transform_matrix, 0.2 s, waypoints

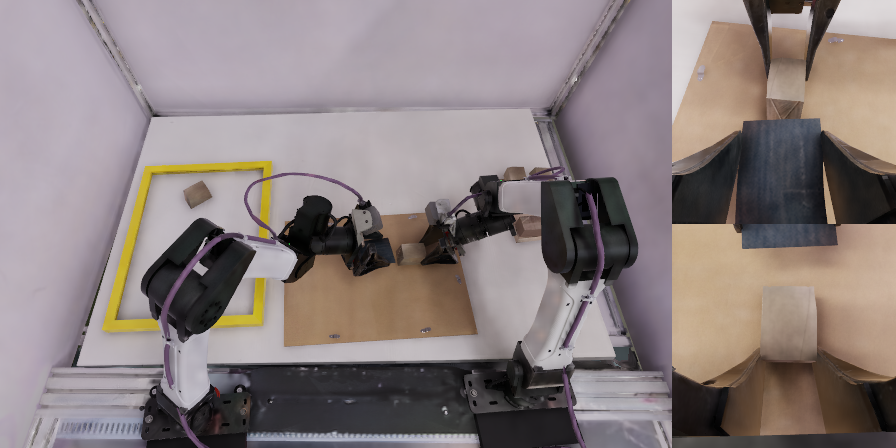R 303 -177 24, -6 88 -46, 100 6 -1, 39. L 301 -78 64, 9 -95 -29, -99 -10 3, 65. Camera -98 30 856, 51 -1 -86, -7 -100 -3
right matrix: -0.019 0.998 -0.057 0.303 0.463 0.059 0.884 -0.177 0.886 -0.010 -0.463 0.024; gripper: 0.039
left matrix: 0.054 -0.995 0.089 0.301 -0.283 -0.101 -0.954 -0.078 0.957 0.027 -0.287 0.064; gripper: 0.065

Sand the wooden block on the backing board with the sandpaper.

right matrix: -0.019 0.998 -0.057 0.303 0.463 0.059 0.884 -0.177 0.886 -0.009 -0.464 0.024; gripper: 0.000
left matrix: 0.032 -0.997 0.069 0.301 -0.258 -0.075 -0.963 -0.082 0.966 0.013 -0.260 0.072; gripper: 0.024
